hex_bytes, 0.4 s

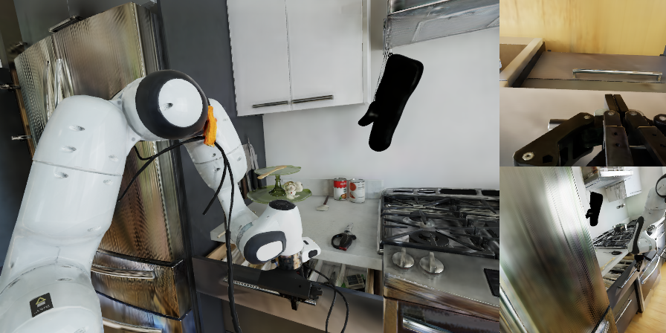R 90 547 662, 8 99 15, -90 0 44, 0. Camera 454, -1 17 99, 100 9 0

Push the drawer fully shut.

53D7F28A27FF7337FDFFE
